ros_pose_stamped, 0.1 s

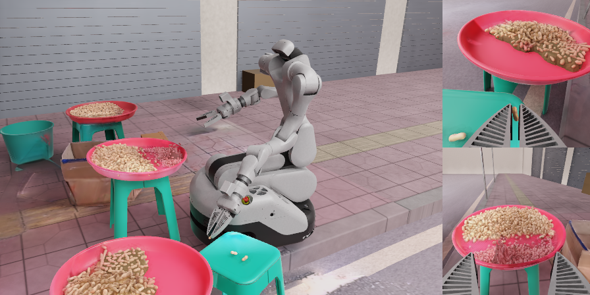R 359 -247 622, 93 3 -35, 4 -100 1, 119. L 548 494 388, 68 42 -60, 56 -83 5, 11. Camera 956 1752 1231, -32 -88 -34, -94 34 0
right_pose: {position: {x: 0.3588, y: -0.2473, z: 0.6217}, orientation: {x: -0.822, y: -0.018, z: -0.569, w: 0.008}}
right_gripper: {position: 0.1191}
left_pose: {position: {x: 0.5484, y: 0.4944, z: 0.3880}, orientation: {x: -0.852, y: -0.271, z: -0.434, w: 0.109}}
left_gripper: {position: 0.0106}

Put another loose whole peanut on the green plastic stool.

left_pose: {position: {x: 0.5068, y: 0.5254, z: 0.3748}, orientation: {x: -0.856, y: -0.274, z: -0.417, w: 0.132}}
left_gripper: {position: 0.0078}
